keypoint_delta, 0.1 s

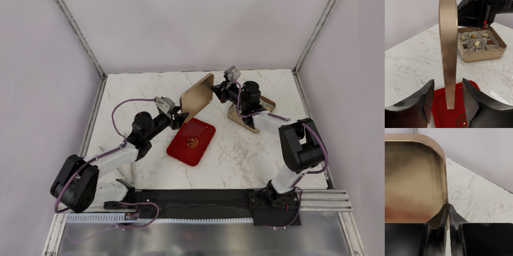R 65 722 625, -71 3 70, 71 1 71, 2. L -69 725 507, 72 1 70, 70 2 -72, 41. Camera 945, -3 86 50, 100 4 0

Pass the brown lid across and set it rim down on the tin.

R500500500503500503497500497 L500502499504501496498502503
